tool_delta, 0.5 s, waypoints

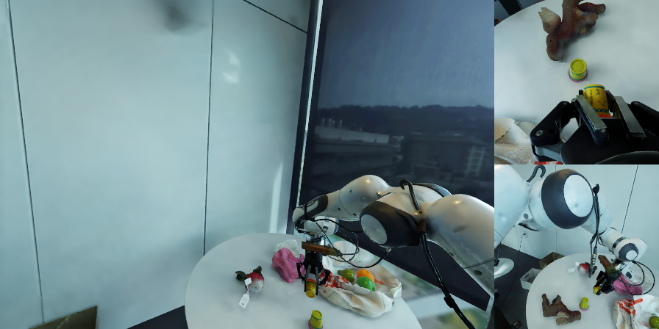R 310 615 735, -16 85 -50, -95 0 30, 42. Camera 702, 1 15 99, 100 -8 0

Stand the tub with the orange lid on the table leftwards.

R504496499500501501460
